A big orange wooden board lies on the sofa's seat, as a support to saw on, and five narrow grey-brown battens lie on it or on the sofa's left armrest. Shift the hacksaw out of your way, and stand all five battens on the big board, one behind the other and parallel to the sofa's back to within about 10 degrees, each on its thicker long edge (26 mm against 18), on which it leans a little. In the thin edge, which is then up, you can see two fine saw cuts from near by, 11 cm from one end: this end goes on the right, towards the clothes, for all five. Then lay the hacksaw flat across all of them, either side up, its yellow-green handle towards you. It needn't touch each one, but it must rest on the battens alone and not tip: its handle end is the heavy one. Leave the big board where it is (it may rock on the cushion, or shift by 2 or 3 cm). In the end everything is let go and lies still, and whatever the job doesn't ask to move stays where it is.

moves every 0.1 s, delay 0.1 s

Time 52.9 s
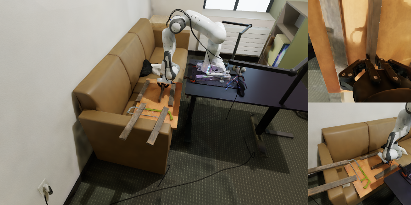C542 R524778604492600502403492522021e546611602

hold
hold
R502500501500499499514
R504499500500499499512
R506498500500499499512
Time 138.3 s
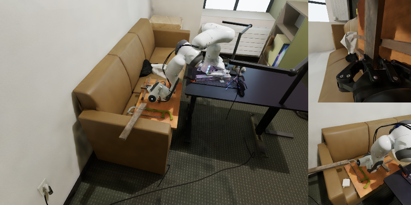C542 R513771600518543589489590459034e564640538

R503486508500501500467
R503484507499502500470
R503486505499502500472
R503489502499502500475
R503492501500501500477
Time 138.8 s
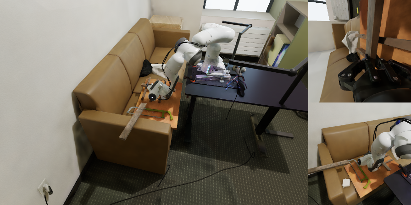C542 R513769602517543589488590458024e562637539

R503492501501501500477
R502492500501501500477
R502492500
R501492500
R500492500
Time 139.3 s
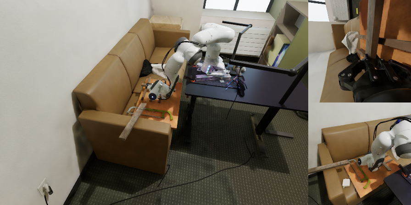C542 R514768602518543588488590458024e562636538

R500494500
R500496500
R501498501
hold
hold
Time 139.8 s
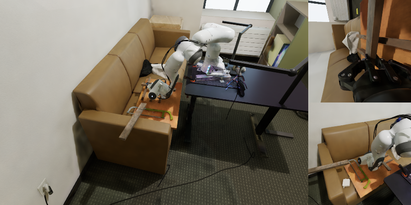C542 R514767602518544588488590458024e562634538

hold
hold
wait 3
R498495499496500501490
R498490499492500502490
R498482499486500504490
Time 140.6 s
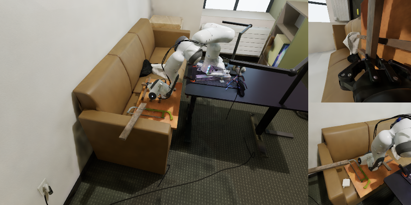C542 R514766602519543588488590458024e562633538

R499475500481501505490
R499472503478505506490
R500472504477509506490
R499478505478513506490
R498486504478516506490
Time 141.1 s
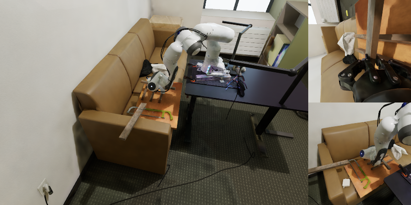C542 R512760602518560578479579443024e559618542

R497495502479519506490
R495500499479520507490
R493502499480520508490
R491502498480520509490
R490502498481520510490
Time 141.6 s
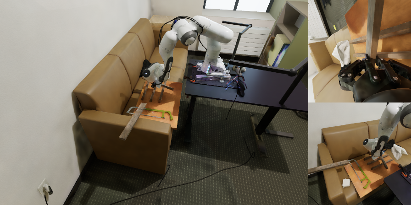C542 R510757605528577558457564436024e553606555

R489501498482520511490
R488500499483520512490
R488500500484520513490
R488499500484520514490
R487499501485521515490
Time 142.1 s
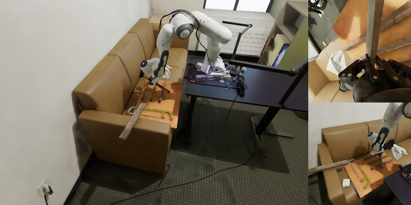C542 R507758606530589535434546441024e549601569

R487498501486521516490
R487497502488521516490
R487497503489521517490
R486496503490521517490
R486496504491522518490
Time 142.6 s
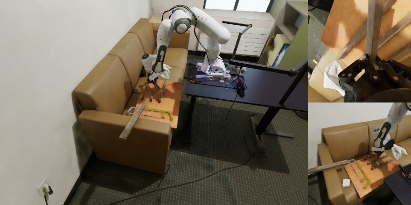C542 R503759607522596517416528454023e548598580

R486495505492523518490
R486495507494523519490
R487495508495523519490
R487494509496523519490
R488494510497523519490
